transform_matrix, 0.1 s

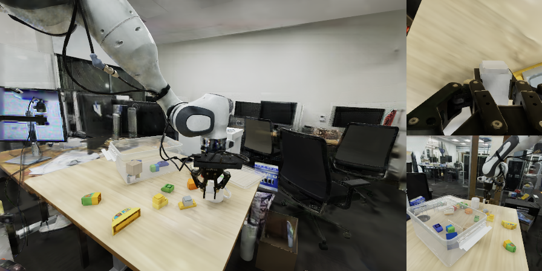R 579 -327 67, 1 0 -100, -60 80 -1, 32. Camera 139 -595 403, 79 56 -23, 59 -81 6
matrix: -0.803 -0.596 0.005 0.579 -0.596 0.803 -0.004 -0.327 -0.002 -0.006 -1.000 0.067; gripper: 0.032

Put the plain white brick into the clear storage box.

matrix: -0.789 -0.614 -0.005 0.576 -0.614 0.789 0.002 -0.314 0.003 0.004 -1.000 0.139; gripper: 0.000
